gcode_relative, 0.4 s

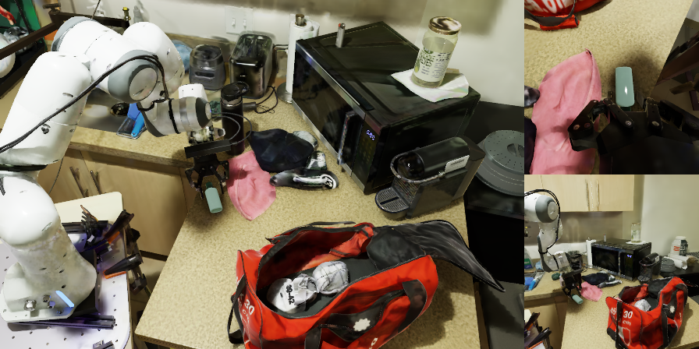R 413 248 17, 1 -56 -83, -100 0 -1, 61. Camera 319 -641 1059, 19 65 -73, 96 -28 0

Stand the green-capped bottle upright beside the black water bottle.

G91 G1 X0.3 Y0.0 Z0.1 A0.0 B0.1 C0.1 S16.2
